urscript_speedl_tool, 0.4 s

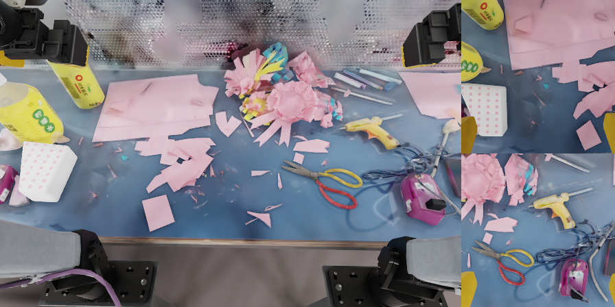R 334 240 356, 2 88 47, 100 -1 -2, 93. L -301 242 370, 0 88 47, 100 1 -2, 93. Camera 546, -1 81 59, 100 1 0

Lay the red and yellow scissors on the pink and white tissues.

speedl(in_tool([0.000, 0.000, 0.000, 0.00, 0.00, 0.00]), a=5) # right
rq_move(0) # right
speedl(in_tool([-0.049, 0.124, 0.041, -0.18, -0.03, 0.41]), a=5) # left
rq_move(19) # left
